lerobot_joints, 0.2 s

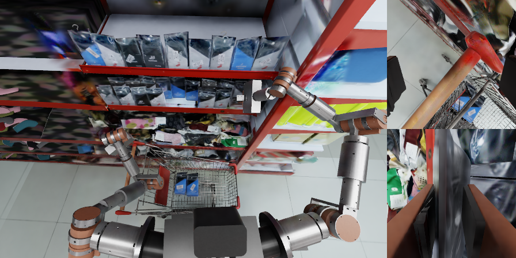R joints 18 58 13 -80 79 88 -29, 586 -218 810, 53 17 -83, 85 -6 53, 17. L joints -123 -106 73 -120 30 127 -20, 472 457 530, 30 3 -95, 60 -78 17, 72. Camera 25 55 1538, 48 -2 -88, -4 -100 0
{"right_j1.pos": 17.9, "right_j2.pos": 58.0, "right_j3.pos": 12.9, "right_j4.pos": -79.9, "right_j5.pos": 79.0, "right_j6.pos": 88.4, "right_j7.pos": -29.3, "right_grip.pos": 23, "left_j1.pos": -123.4, "left_j2.pos": -106.3, "left_j3.pos": 73.5, "left_j4.pos": -119.7, "left_j5.pos": 29.6, "left_j6.pos": 127.2, "left_j7.pos": -20.0, "left_grip.pos": 100}

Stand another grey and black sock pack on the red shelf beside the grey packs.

{"right_j1.pos": 17.1, "right_j2.pos": 57.8, "right_j3.pos": 12.5, "right_j4.pos": -80.2, "right_j5.pos": 78.5, "right_j6.pos": 87.6, "right_j7.pos": -29.1, "right_grip.pos": 17, "left_j1.pos": -123.4, "left_j2.pos": -106.3, "left_j3.pos": 73.5, "left_j4.pos": -119.7, "left_j5.pos": 29.6, "left_j6.pos": 127.2, "left_j7.pos": -20.0, "left_grip.pos": 100}
